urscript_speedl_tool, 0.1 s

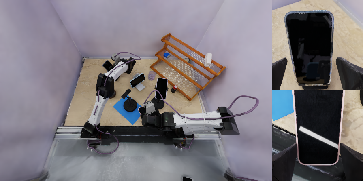R 97 765 188, -26 82 51, 90 1 44, 75. L -205 732 620, -85 25 46, 48 2 88, 88. Camera 855, 0 88 48, 100 -1 0

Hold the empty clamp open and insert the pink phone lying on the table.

speedl(in_tool([0.065, -0.013, -0.137, 0.21, 0.08, -0.20]), a=5) # right
rq_move(158) # right
speedl(in_tool([0.010, -0.003, -0.016, 0.00, 0.00, 0.00]), a=5) # left
rq_move(0) # left
